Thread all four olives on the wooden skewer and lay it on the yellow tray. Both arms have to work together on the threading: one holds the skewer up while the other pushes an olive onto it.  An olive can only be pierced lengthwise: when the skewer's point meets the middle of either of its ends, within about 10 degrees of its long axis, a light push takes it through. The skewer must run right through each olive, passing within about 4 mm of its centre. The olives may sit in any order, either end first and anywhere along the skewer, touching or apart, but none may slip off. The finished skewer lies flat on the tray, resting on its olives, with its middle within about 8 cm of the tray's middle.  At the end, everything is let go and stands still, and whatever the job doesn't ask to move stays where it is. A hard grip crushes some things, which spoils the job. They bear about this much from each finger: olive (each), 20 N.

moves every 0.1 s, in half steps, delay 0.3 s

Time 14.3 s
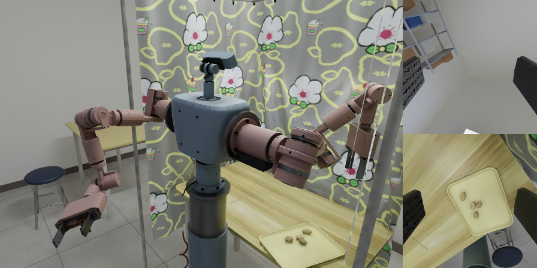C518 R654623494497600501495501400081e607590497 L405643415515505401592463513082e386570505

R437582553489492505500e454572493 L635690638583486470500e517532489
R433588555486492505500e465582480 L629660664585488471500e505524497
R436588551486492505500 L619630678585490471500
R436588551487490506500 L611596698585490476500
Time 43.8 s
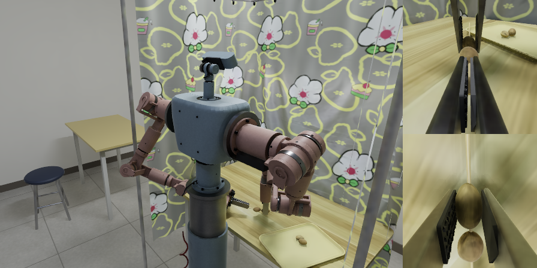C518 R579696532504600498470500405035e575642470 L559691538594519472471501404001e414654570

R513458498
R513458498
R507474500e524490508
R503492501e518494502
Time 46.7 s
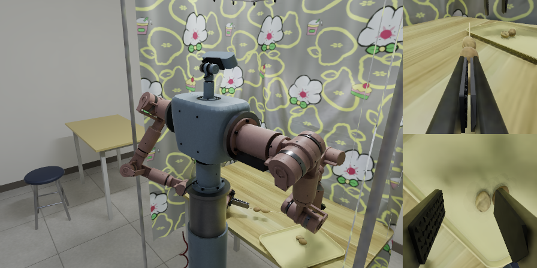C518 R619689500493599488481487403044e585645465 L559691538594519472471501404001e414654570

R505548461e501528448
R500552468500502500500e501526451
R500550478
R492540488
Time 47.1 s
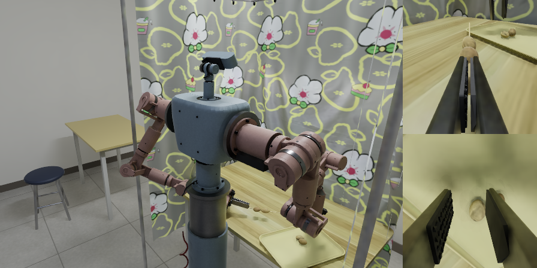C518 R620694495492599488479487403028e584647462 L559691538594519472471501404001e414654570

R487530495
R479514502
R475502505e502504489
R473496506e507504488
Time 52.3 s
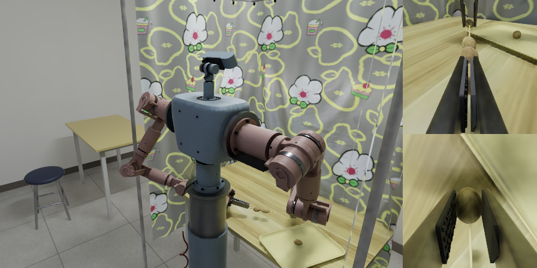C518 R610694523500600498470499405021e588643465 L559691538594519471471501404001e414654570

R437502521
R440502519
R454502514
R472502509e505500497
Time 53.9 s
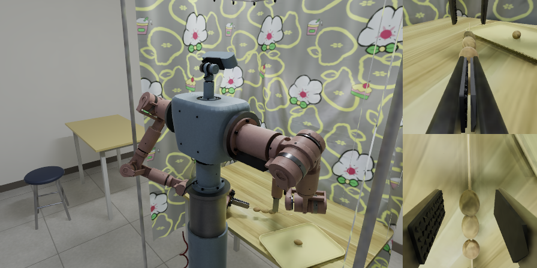C518 R590688529500600499470499405044e587640469 L559691538594519471471501404001e414654570

R580502419484516501500e489514488
R588508377476524507500e487518485
R570510358473526514500e488518482
R543512364477526516500e489518483
R517508408483520511500e491512487
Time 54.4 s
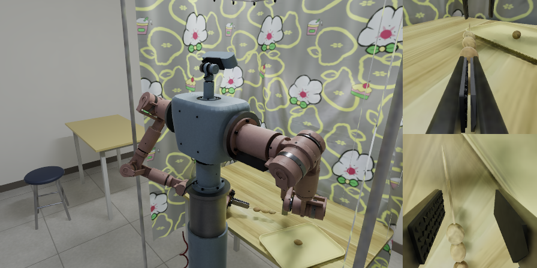C518 R602687517498600491465491407044e586642468 L559691538594519471471501404001e414654570

R503504462493510505500e497506495
R502500492
hold
hold
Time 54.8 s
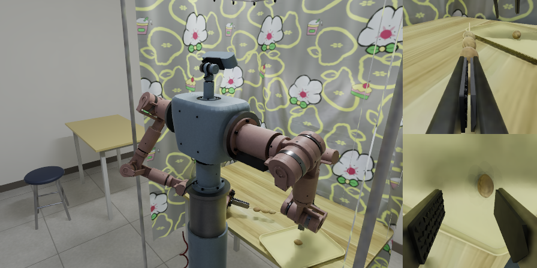C518 R611689494488597477453475416044e584645465 L559691538594519471471501404001e414654570

hold
R493510493499494503487
R487522485501488504487
R480538475502482503494
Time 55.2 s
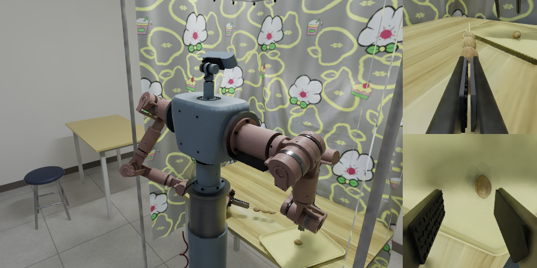C518 R610689494488597478453475416044e584645464 L559691538594519471471501404001e414654570

R475552466503476505500
R480554470501484504500e493526447
R488552479e498518458
R495536486
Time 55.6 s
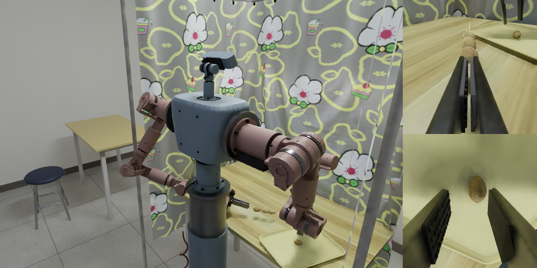C518 R607695490487597478463475411032e582648460 L559691538594519471471501404001e414654570

R497520492
R498508497500498500486
R499502498500498500486
R499500498500500500494
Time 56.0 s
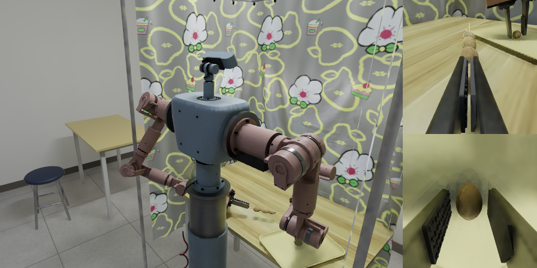C518 R605703487488597478468475409032e581652452 L559691538594519471471501404001e414654570

hold
hold
hold
hold
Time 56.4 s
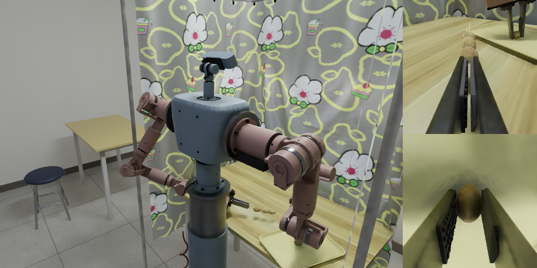C518 R605704487488597478468475409020e580652452 L559691538594519471471501404001e414654570

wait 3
R502494503
R503486505
R511478524503500498500
R518474541509498496500
R529476565513498494500e527484525
R536482577514498493500e531480527
R540484584516496492500
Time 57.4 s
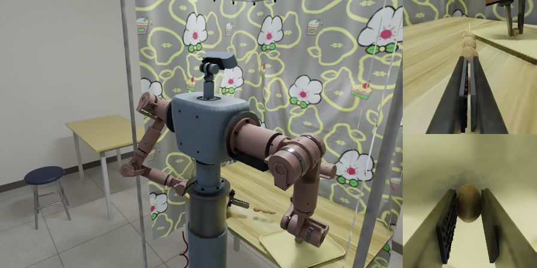C518 R607700490489597480468477408020e583650455 L559691538594519471471501404001e414654570

R540484587518496490500
R536486582516496492500
R533486574514498493500
R524488554511498495500e525486512
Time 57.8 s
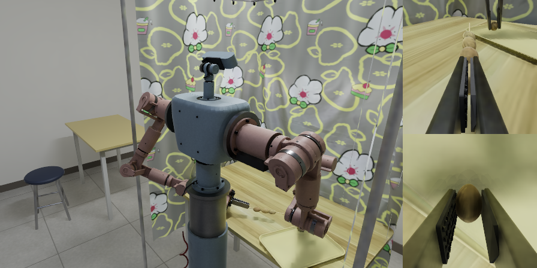C518 R614697504495599489469488406020e587647460 L559691538594519471471501404001e414654570

R515492533508498497500e526490502
R508498516
R503500505
hold
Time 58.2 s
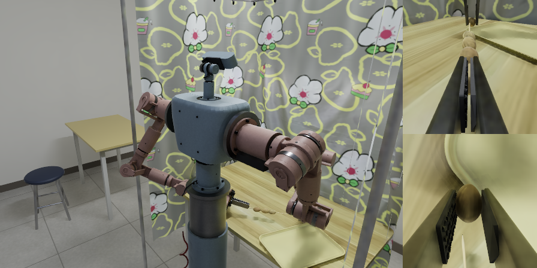C518 R619695519499600500471499404020e590643465 L559691538594519471471501404001e414654570

hold
R497496502
R492494503
R491494504
R489494502
R486496505e509500496
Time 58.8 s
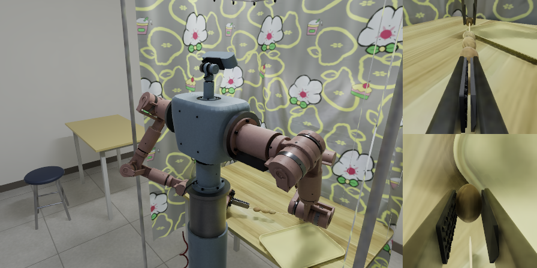C518 R620695519499600500471500404020e591643465 L559691538594519471471501404001e414654570

R483498504e510500493
R477500506
R471502510
R472502509
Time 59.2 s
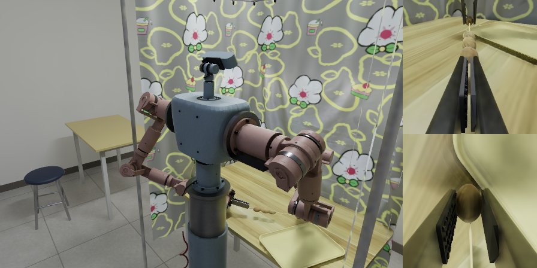C518 R617694520499600500470500404020e590643465 L559691538594519471471501404001e414654570

R476500507
R488500503e508500497
Re514498495
hold
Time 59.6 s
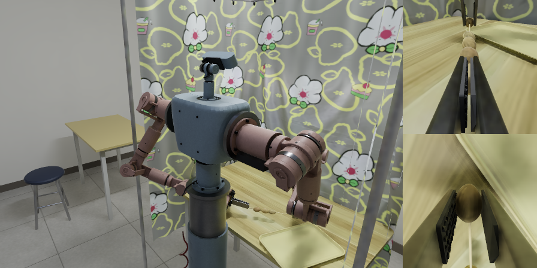C518 R612694522499600500471500404020e589643465 L559691538594519471471501404001e414654570

hold
hold
R492500503
R485500506
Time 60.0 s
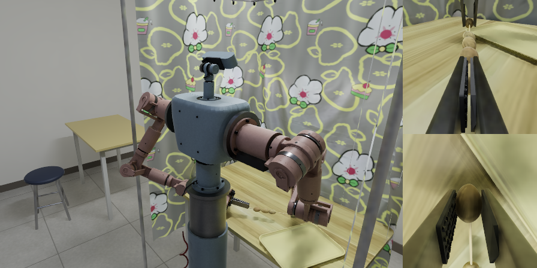C518 R611694522500600500471500404020e589643464 L559691538594519471471501404001e414654570

R468502510
R452502515
R446502517e488500503
R446502517e494498502
R463502510
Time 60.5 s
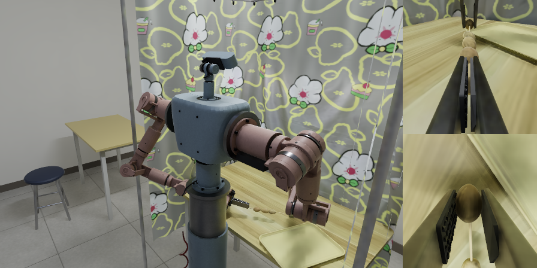C518 R607694523500600500470500405020e588643465 L559691538594519471471501404001e414654570

R476500507
R488500503500500500509
R494500502500500500509e517498496
Re519498496
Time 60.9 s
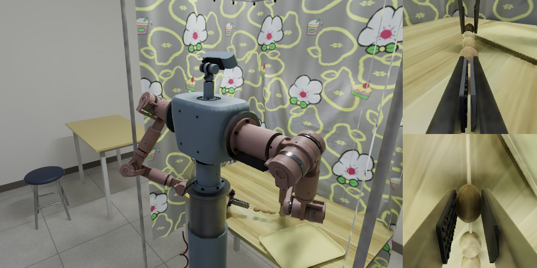C518 R598694526500600500470500405020e585643466 L559691538594519471471501404001e414654570

R504500499
hold
hold
hold
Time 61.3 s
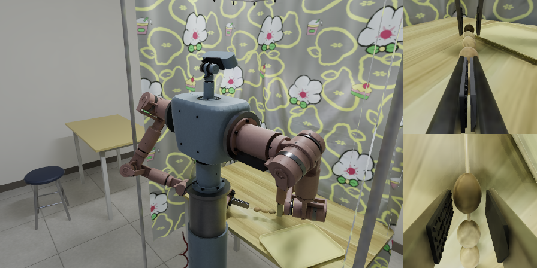C518 R596694527499600500471500404028e586643465 L559691538594519471471501404001e414654570

R509500496501500504500
R520502494503500508500
R538502489503500512500
R548504485505500518500
R541502486506502515500
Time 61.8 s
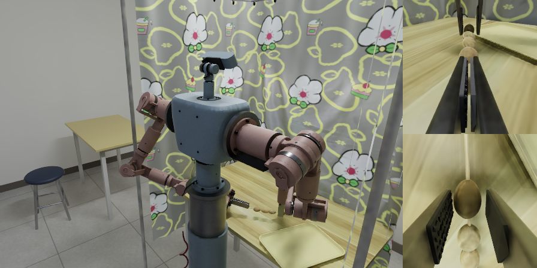C518 R597694526498600500471500404028e588643465 L559691538594519471471501404001e414654570

R529502490502502511500e535496484
R515502494501502504472e523496491
R508500497500502500472
R502500499500500500494
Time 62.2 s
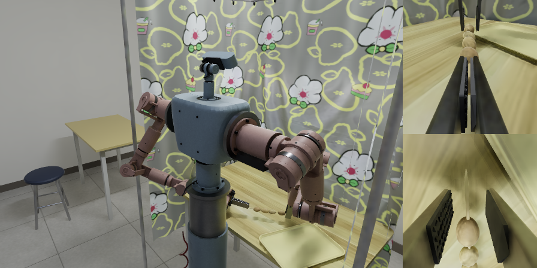C518 R605695524486599504471500404028e594643462 L559691538594519471471501404001e414654570

hold
hold
hold
L500500500500500500529
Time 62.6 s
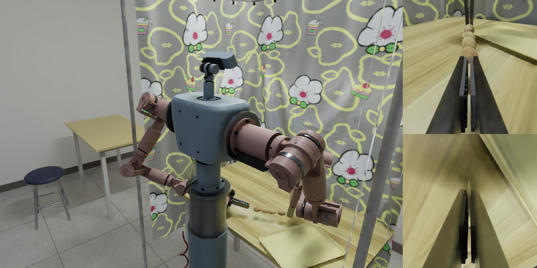C518 R607695523486599504471500404001e596643461 L559691538594519471471501404001e414654570

L500500500500500500529
L500500500501500502513
hold
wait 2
R506496498 L496496501
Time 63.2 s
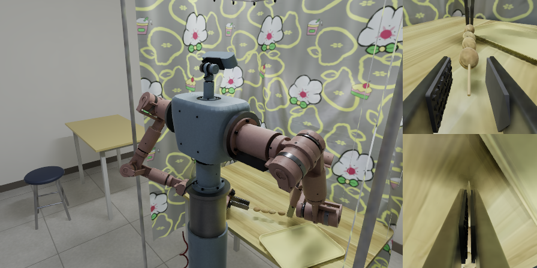C518 R606695523486599504470500405001e597643461 L559690538594520471471501404029e414654570

R514494495 L494492502
R524490493 L491486504
R532486490 L488482503
R529486493 L488484503
R523490494 L489488502
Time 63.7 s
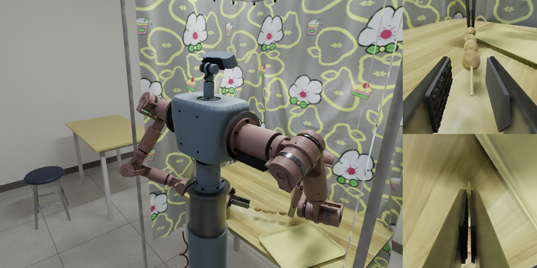C518 R608694523486599504471500404001e598642461 L559688538594519472471501404029e413654569

R512496497 L496494501
R503500498
hold
hold
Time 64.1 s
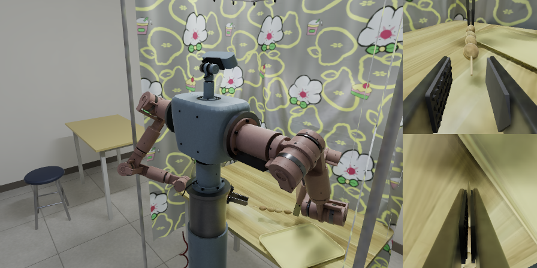C518 R613692522486599504470500404001e601641460 L557685539594519472471501404029e411653570

R503498501e498500501
R509496499502496499500e495502503
R517494496504494499500e488504503
R525494490506492498500e482506505
R532496483505492497500e477508506
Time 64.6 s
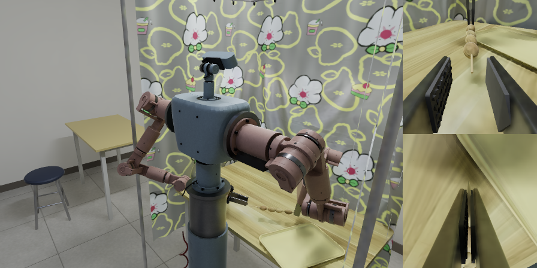C518 R614692521486599504471500404001e601641461 L557685539594519472471501404029e411653570

R532498473503492498500e474508508
R535500462503492498500e472508509
R532504451502492499500e470508509
R528508442499492503500e470508509
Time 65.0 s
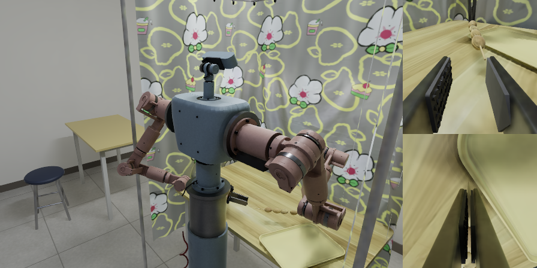C518 R620691518487599507479504402001e598642462 L557685539594519472471501404029e411653570

R519512436498494504500e472506509
R512516429496496505500e473508506
R504518427495496506500e475508505
R498516433495498506500e478506503
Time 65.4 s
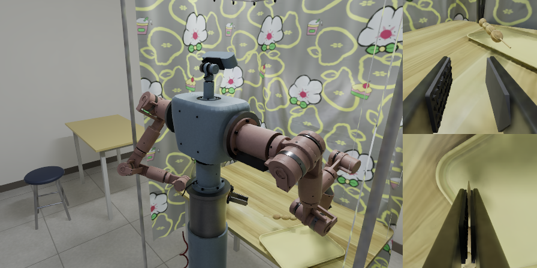C518 R627692508487599507487505401001e592644463 L557685539594519472471501404029e411653570

R495514443496498505500e482504502
R493512454496500505500e484504501
R494508473e491502501
R496502491e496500501
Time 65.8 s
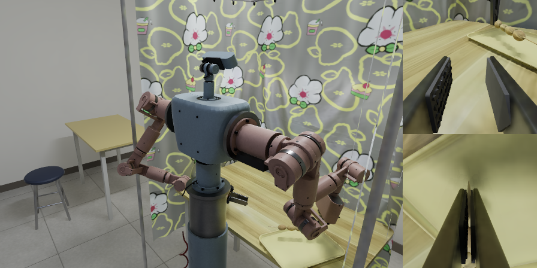C518 R628695492483598503492501400001e587645464 L557685539594519472471501404029e411653570

hold
hold
hold
hold
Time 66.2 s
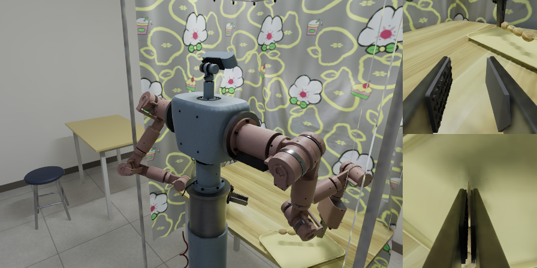C518 R628696489481598502491500400001e585646464 L557685539594519472471501404029e411653570

R500506500
R500512500
R499524498
R499534498e504514471
R497534499e506516467
R501532494
R501520497
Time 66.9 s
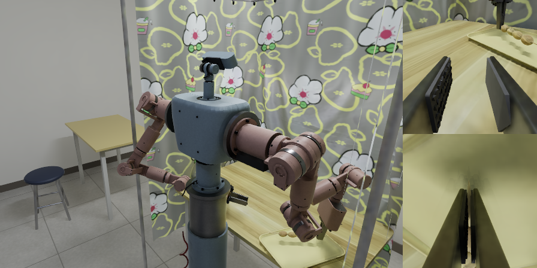C518 R628699489482598502490500400001e584646463 L557685539594519472471501404029e411653570

R500510500
Re509504489
Re511504488
hold
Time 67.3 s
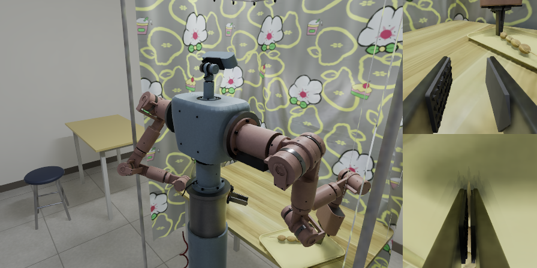C518 R627704489481598501491500400001e584649459 L557685539594519472471501404029e411653570

hold
R499500498500498500524
R500500500501498502524
R500494500501500502510
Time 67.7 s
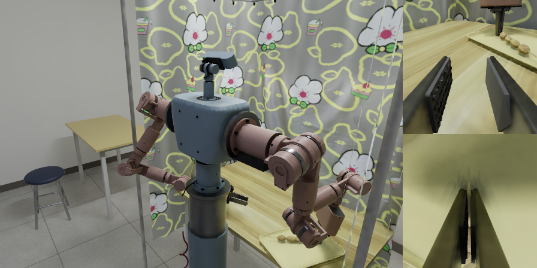C518 R627704489481598502491500400001e585649458 L557685539594519472471501404029e411653570

R500486500
R500466500e520498491
R500450500e529496493
R504440499
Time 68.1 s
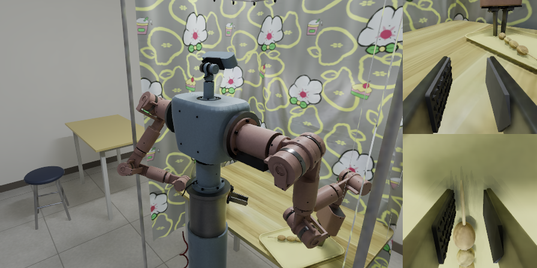C518 R627704488480598501491499400024e587649458 L557685539594519472471501404029e411653570

R503434501
R503448501
R503464501
R503484501
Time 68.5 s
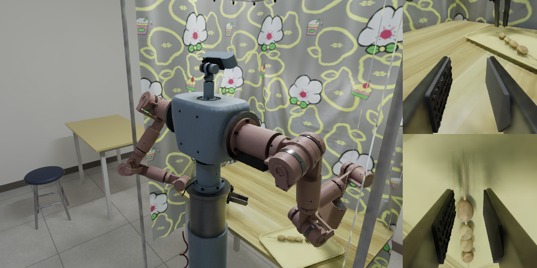C518 R626692489480598502491500400024e591647458 L557685539594519472471501404029e411653570

R500496500
R500498500
hold
hold
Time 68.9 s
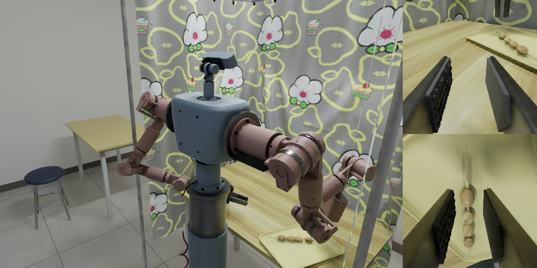C518 R627688489480598502491500400024e594646459 L557685539594519472471501404029e411653570

hold
hold
hold
hold
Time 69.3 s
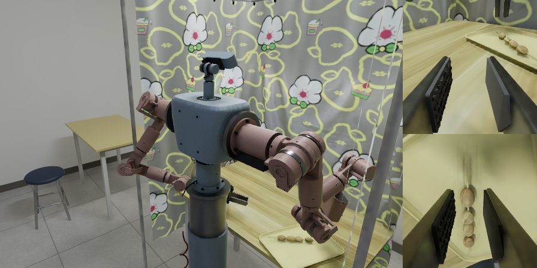C518 R627688489480598502491500400024e594646459 L557685539594519472471501404029e411653570

hold
hold
hold
hold
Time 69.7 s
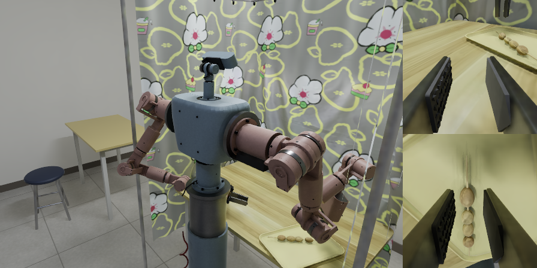C518 R627688489480598502491500400024e594646459 L557685539594519472471501404029e411653570

hold
hold
hold
hold
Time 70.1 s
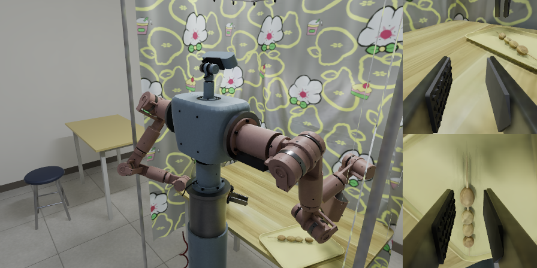C518 R627687489480598502491500400024e594646459 L557685539594519472471501404029e411653570

done
